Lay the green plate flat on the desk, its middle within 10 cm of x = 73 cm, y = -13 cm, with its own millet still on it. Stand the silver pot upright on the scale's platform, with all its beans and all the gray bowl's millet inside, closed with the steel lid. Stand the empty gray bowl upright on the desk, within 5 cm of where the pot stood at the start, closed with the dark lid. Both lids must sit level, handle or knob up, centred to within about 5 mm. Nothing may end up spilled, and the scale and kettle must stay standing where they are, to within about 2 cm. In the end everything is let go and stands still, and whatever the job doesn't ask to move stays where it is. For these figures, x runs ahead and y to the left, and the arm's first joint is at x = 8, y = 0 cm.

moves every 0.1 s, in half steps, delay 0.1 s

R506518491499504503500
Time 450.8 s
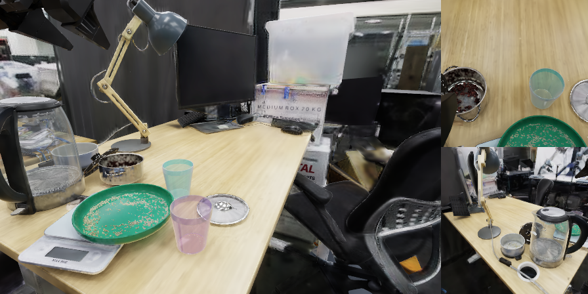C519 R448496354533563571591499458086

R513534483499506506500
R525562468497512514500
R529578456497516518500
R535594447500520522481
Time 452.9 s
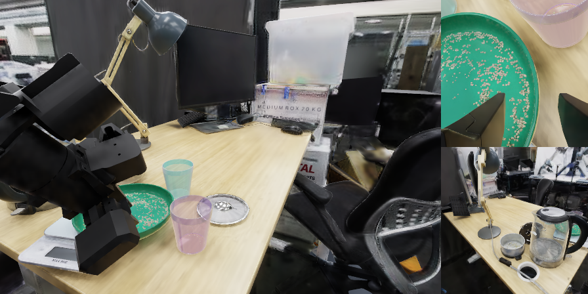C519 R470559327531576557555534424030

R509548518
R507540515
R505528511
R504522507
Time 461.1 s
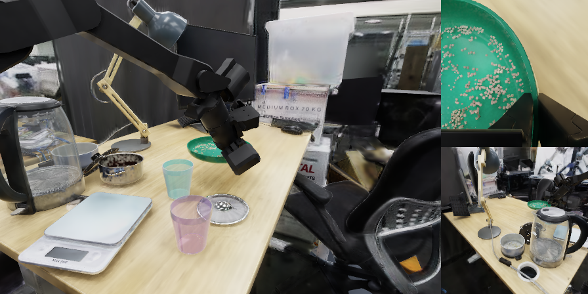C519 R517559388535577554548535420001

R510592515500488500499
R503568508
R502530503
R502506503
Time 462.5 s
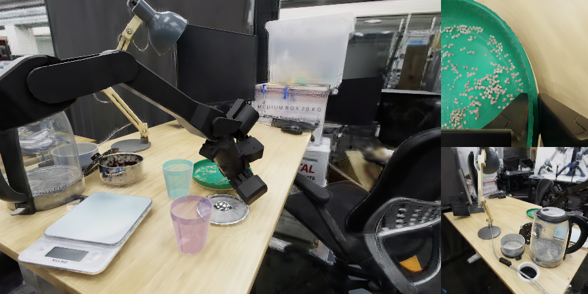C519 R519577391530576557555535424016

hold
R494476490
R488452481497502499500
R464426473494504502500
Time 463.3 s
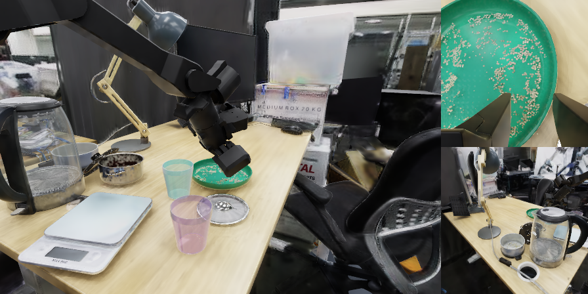C519 R505558385531580551553530421024

R369472503484492501500
R367476507486490500500
R365480508486490500500
R363486509487490499500
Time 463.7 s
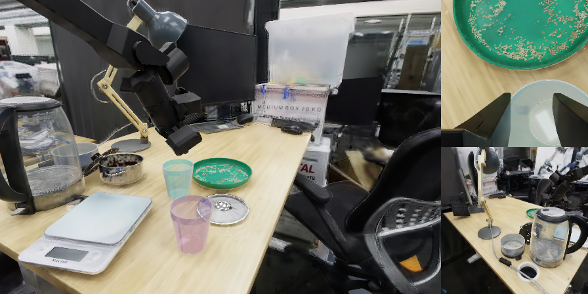C519 R478551386528586544558521421024

R363490509487488499500
R370500504486488497500
R376504503487488494500
R419520504490494492500
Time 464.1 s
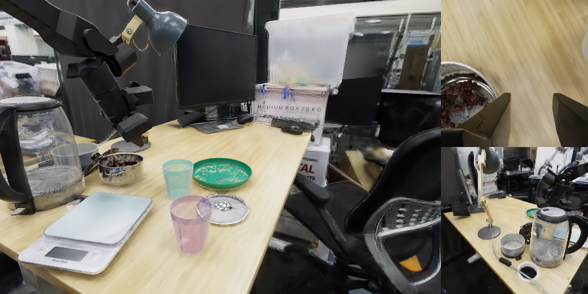C519 R451550387526589538565513425024

R461532506492498495500
R492524503
R498510501
hold
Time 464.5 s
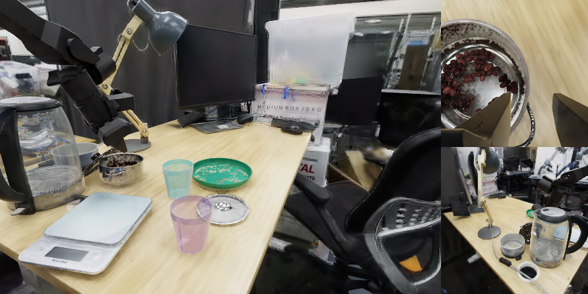C519 R443554388527590534566508426024

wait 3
R503518505
R506536510
R509554511
R512562511
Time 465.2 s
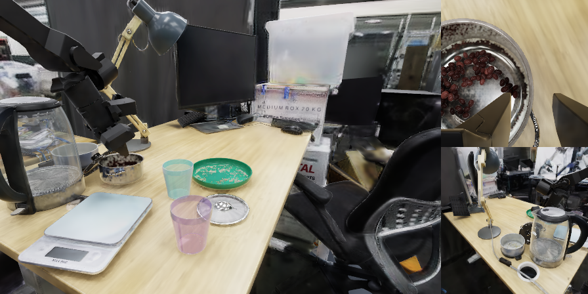C519 R443557389528590535566508426024

R510554512
R508546509
R506532506
R504524502
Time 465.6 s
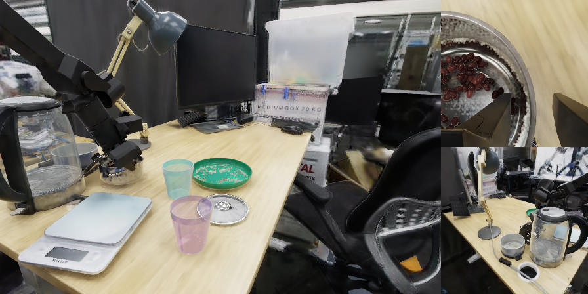C519 R445569391528590534566508425024

R501512502
R500504500
hold
hold
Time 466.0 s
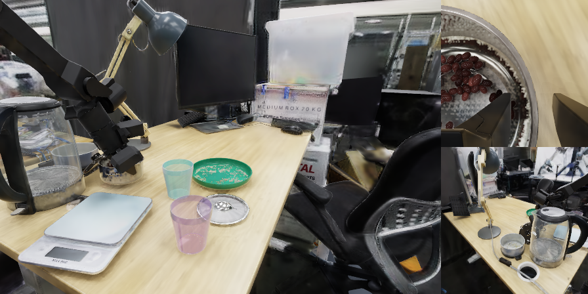C519 R446571392528590534566508425024

hold
R500500500502500499476
R500500500502500499476
R500500500500500500490
hold
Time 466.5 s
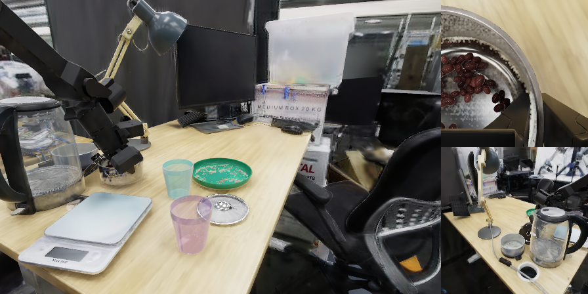C519 R446571392528590535566508425004

hold
hold
R514498496
R529498489
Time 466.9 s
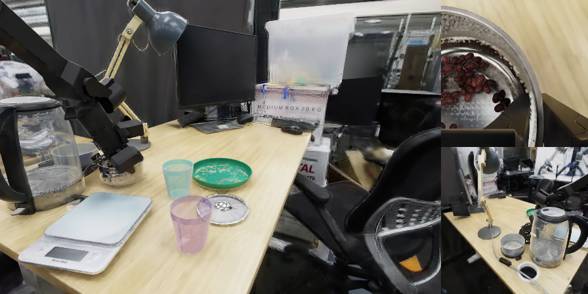C519 R446571391528590535566508426004

R535498485
R535496485
R530498488
R527498490
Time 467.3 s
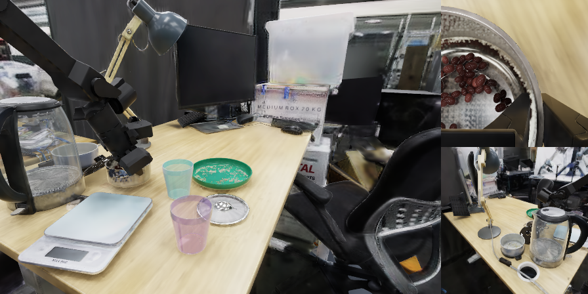C519 R453571389528590534566508425004

R522498490
R521498492
R519500493
R521500492
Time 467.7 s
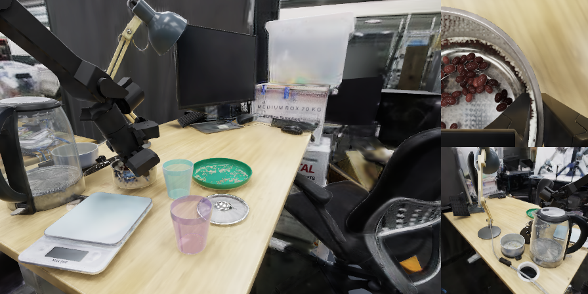C519 R456570387528590534566508425004

R521500492
R521500492
R521498492499500498496
R522498490
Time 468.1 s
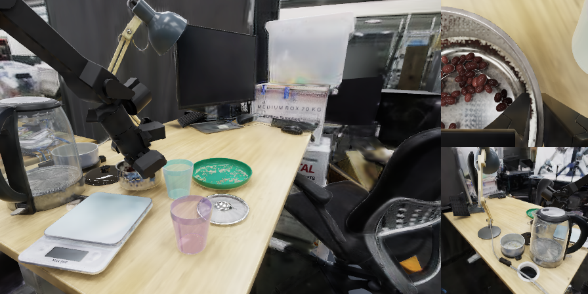C519 R461570385528590534566508425004

R500480504500502500496
R479462516502504499496
R437440521502508499496
R412430518501510502496
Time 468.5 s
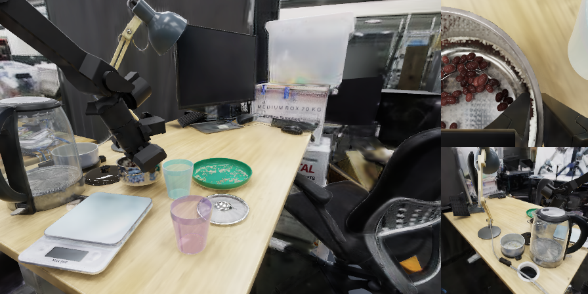C519 R459566386529590534565507424004

R429440467501512502496
R461454416500514500496
R503488382497512499496
R523512376499508498496
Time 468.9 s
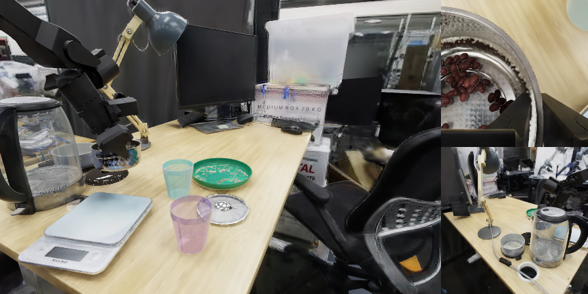C519 R448555380531590532560508420004

R530526372500508500496
R527528374
R515526382500504500496
R506526387500506500496
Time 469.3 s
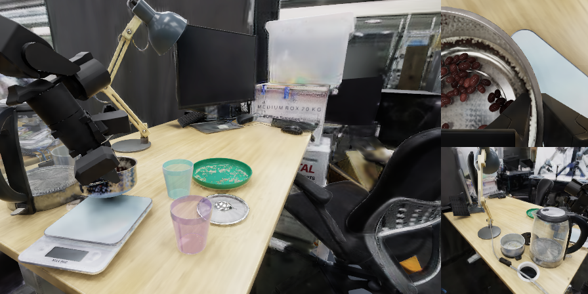C519 R453559351533590529555507417004

R502530428
R504536465500504500496
R501522490
R501508497
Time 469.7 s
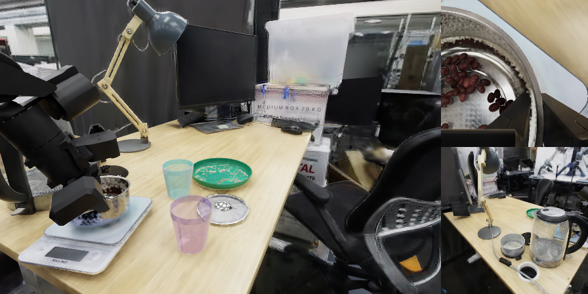C519 R454564339534589529552508415004

hold
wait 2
R499500498500500500520
R499500498500500500520
R499500498500500500517
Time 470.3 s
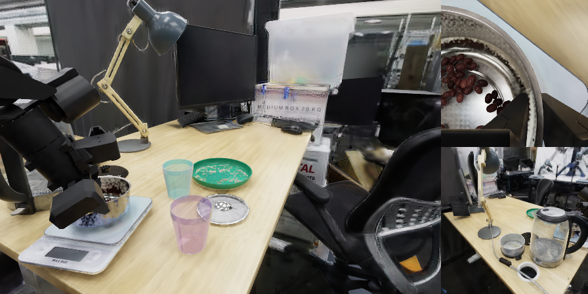C519 R454565339534589529552508415016

hold
R496484498
R495468496
R492446491
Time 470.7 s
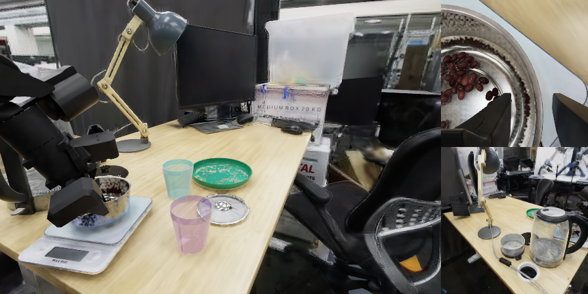C519 R453563338534589529552508415024

R489432490
R487424491
R489422490
R494452494
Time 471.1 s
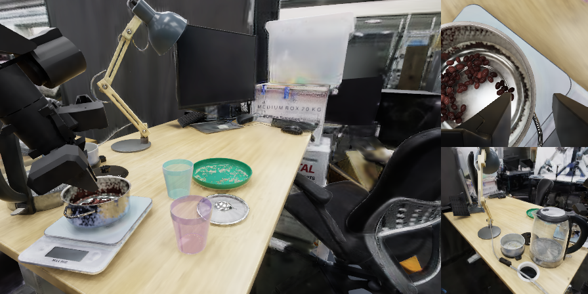C519 R451549337534589529552508415024

R499484498
hold
hold
R491496523498494504500
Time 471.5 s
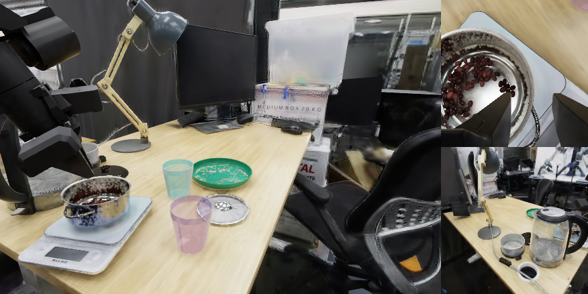C519 R451545336534589529552508415024

R484492546497486507500
R474502583496482517500
R470516609496484524500
R462526626494486532509
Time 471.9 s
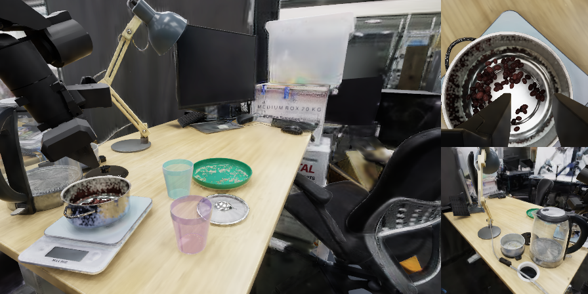C519 R447545348525592529559510420024

R462528631493488538509
R463524628489480535513
R462518626488474529507
R460520623489456505513
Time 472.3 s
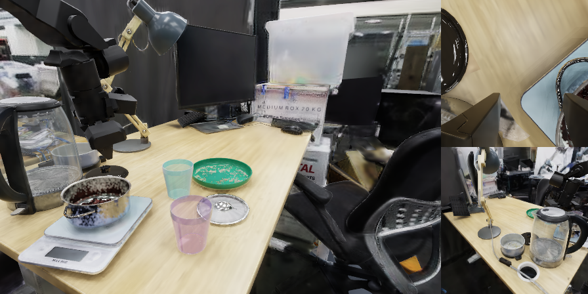C519 R439551374499597525564519425039

R461524622492444484507
R459536611494436473507
R457546601492436469500
R455556564495460482500
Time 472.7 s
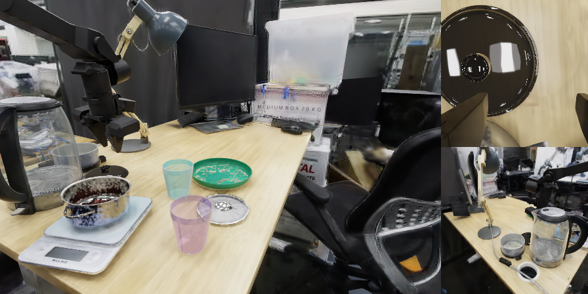C519 R431558397500598518589508455051

R458562531498482494500
R469562515
R479562511
R488544508
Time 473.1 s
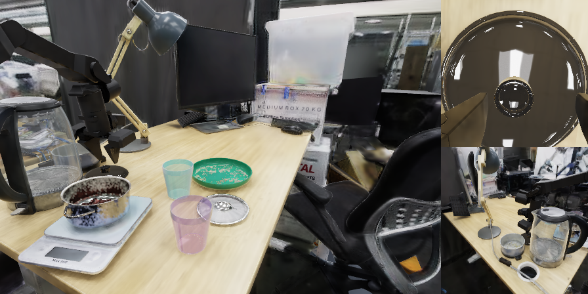C519 R423571404503599516595503467051

R493530504
R498514501
R500504500
hold
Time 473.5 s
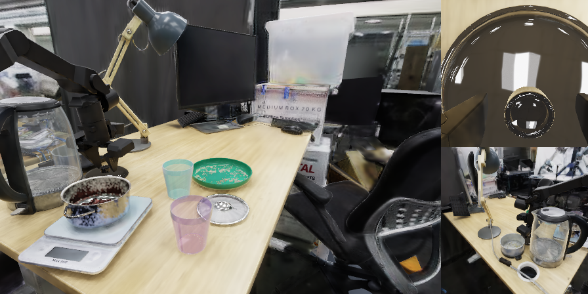C519 R422576404503599516595503468051

hold
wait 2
R500500500500500500469
R500500500500500500469
R503500501500500500482
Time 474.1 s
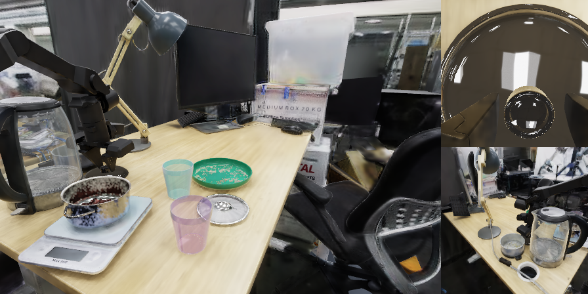C519 R422576404503599516595503468031

hold
hold
hold
R524498511507502496506
R547498522513502494500
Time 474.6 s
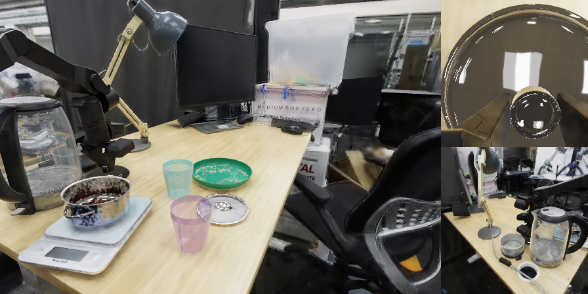C519 R422576404503599516595503468024

R573496532521502492500
R584494539525500491500
R588496541526502488500
R589494543526502488500
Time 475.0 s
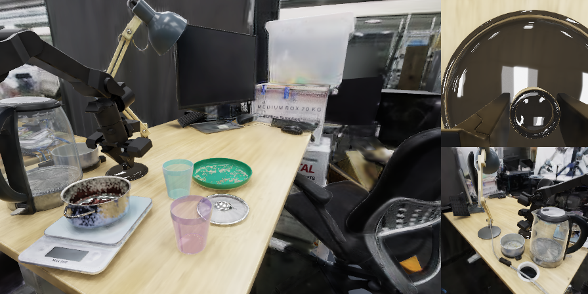C519 R437575412509595531594502466025

R588496541527502490500
R588496541527500490500
R587496540524500489500
R587496540524502489500
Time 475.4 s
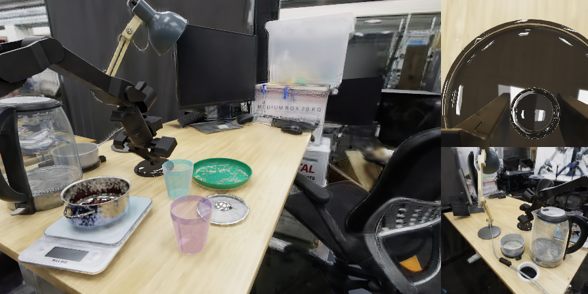C519 R455574420516586548594501465025

R575496535522502490500
R562496530519500493500
R536498515510500496500
R510500505
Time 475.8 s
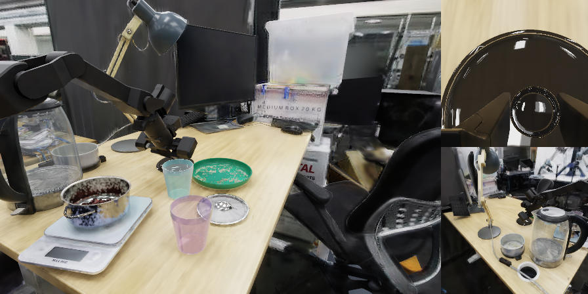C519 R469574426521578559594501465025

hold
hold
hold
hold
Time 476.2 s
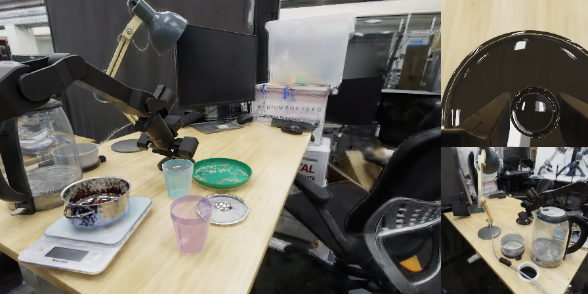C519 R469574427521578559594501466025

R500500500500500500515
R500500500500500500515
R500498500500500500510
hold
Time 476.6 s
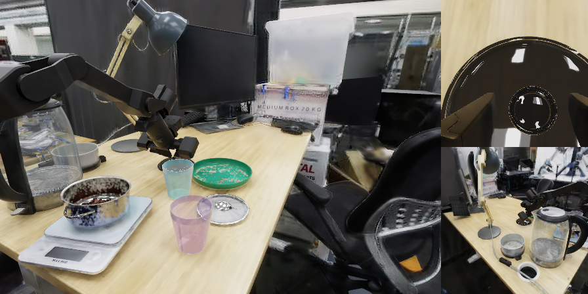C519 R469574427521578559594501465041

R493482493500498500500
R485466488500496500500
R450464492497482499500
R421468498496472500500
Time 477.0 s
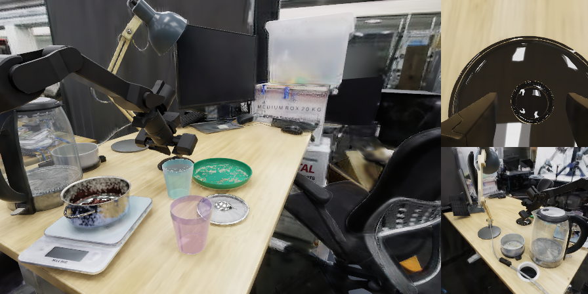C519 R467570425520578559594501467039

R391472503493464500500
R381470502493462500500
R378466502494458499494
R377466500496458500494
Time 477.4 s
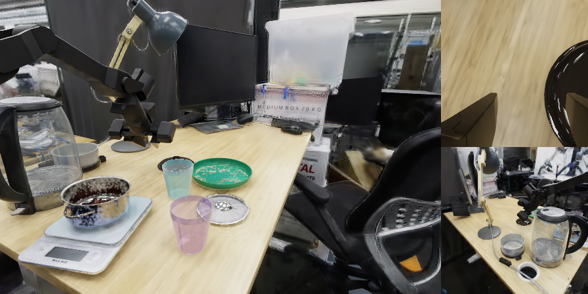C519 R445564426505580559600500491038

R377474497494458502493
R376478498494458502500
R386480499494462502495
R390480499495464503500
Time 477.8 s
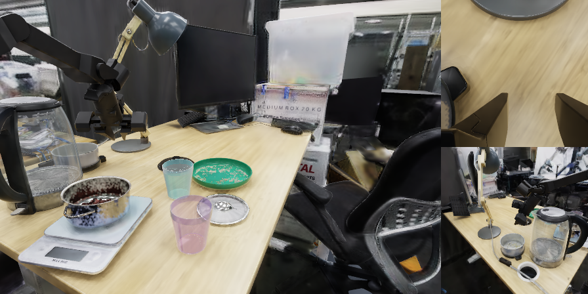C519 R423559426489582556599502517027

R428488498495474503500
R461494499497482502500
R488498500500492500500
hold
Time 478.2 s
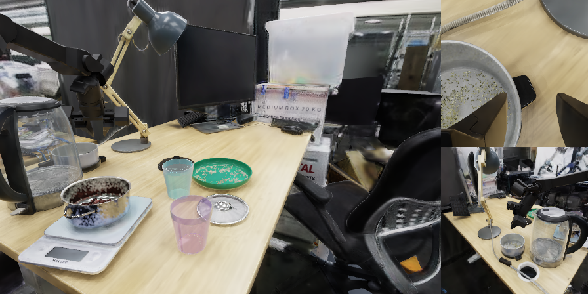C519 R407556426477584550593504536028

hold
hold
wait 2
R497520499
R496540500
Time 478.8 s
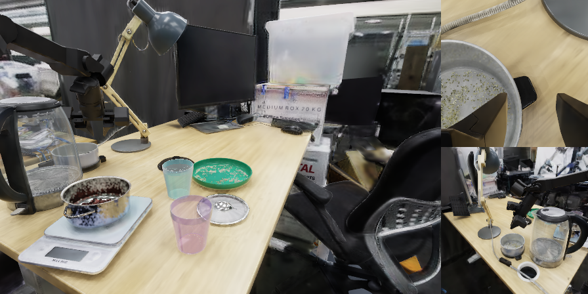C519 R407557426477583550593504537028

R496554500
R496556500
R498544501
R500530500
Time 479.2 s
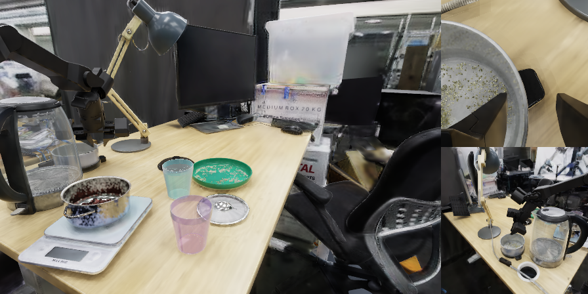C519 R406566426477583550593504537028

R500514500
R500504500
hold
hold
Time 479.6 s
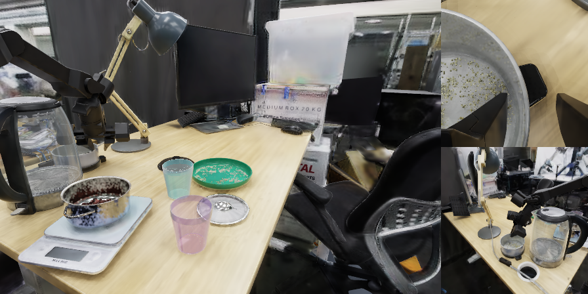C519 R406569426477583550593504537028

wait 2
R500502500498500501472
R500502500498500501472
R500500500500500500487
hold
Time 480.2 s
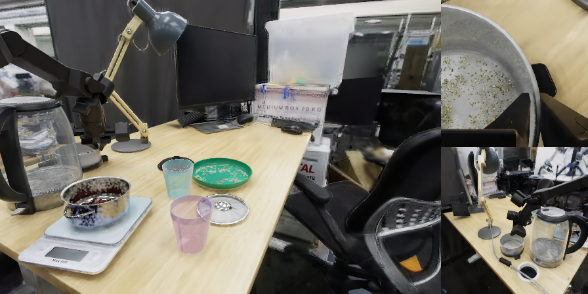C519 R406568426476583550593504537004

hold
hold
R506476506502500499496
R511448514504498495496
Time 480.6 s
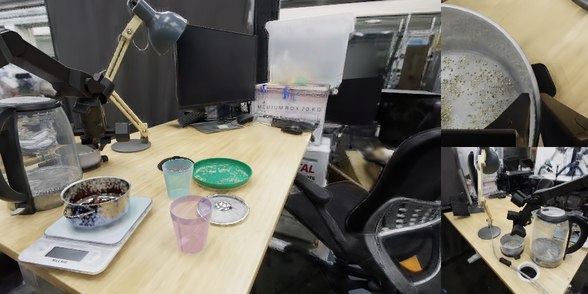C519 R406568426476584550593504537004

R550432508508500483496
R590426500512502471496
R614436477510508467496
R618440463509510466496
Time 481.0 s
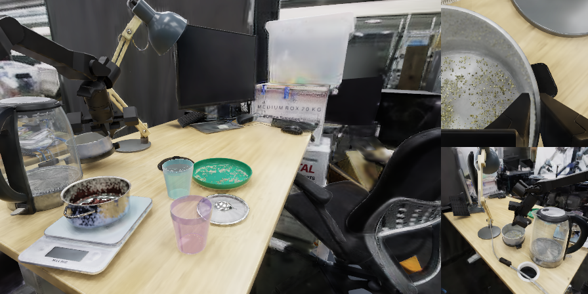C519 R418556427488583554593490536004

R602438440512504466496
R590434426516498469496
R573428411522490467496
R561424402526482467496
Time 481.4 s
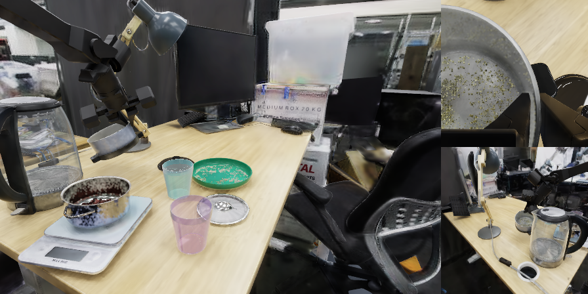C519 R437546417505580560589470533004

R554426395527478464496
R551426394527476464496
R563436394525478461496
R574446396521480458496
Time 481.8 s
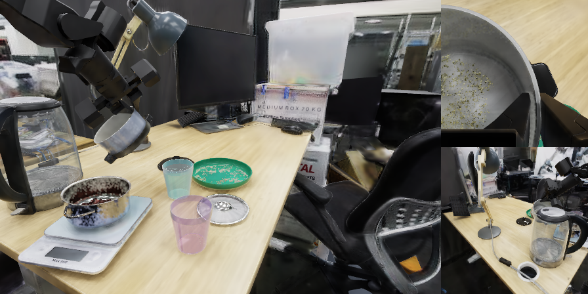C519 R451529394513564576572441537004

R575470402515484457496
R571484407512486455496
R537502424507492467496
R506510439503496479496
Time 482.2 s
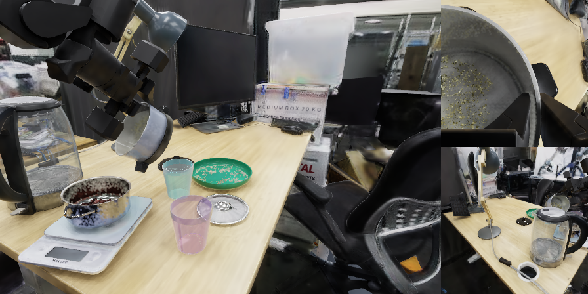C519 R465523374521551584548420537004

R492504469502498492496
R496500490
R500496500
R498496501
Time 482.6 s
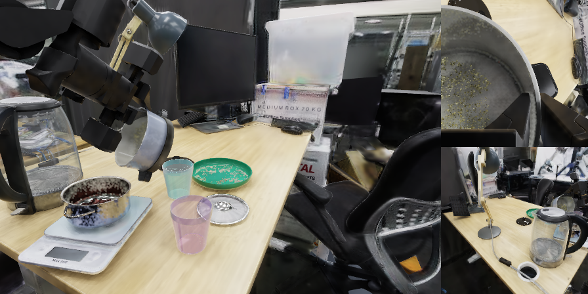C519 R465525368523549584543417537004

R498496501
R500496500
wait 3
R479502501503488479496
R460506500504478457496
R445510495505472445496
R441510490506472442496
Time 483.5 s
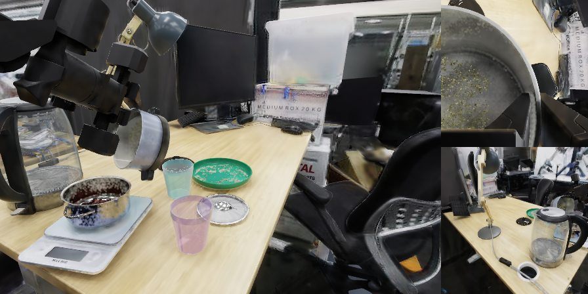C519 R459525369522543588522410538004

R452510488505478452496
R463510490504482462496
R467512490505486466496
R466512488505486463496
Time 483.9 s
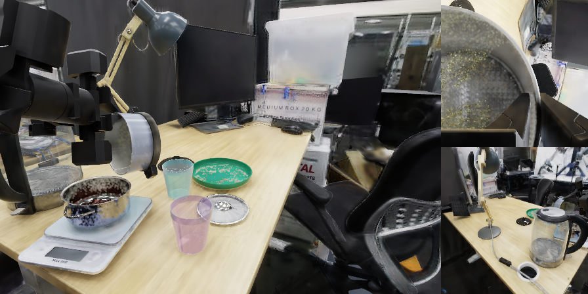C519 R450527367520533592488407535004

R466512488505486463496
R468512487505488463496
R467510485506488465496
R469508484506490465496
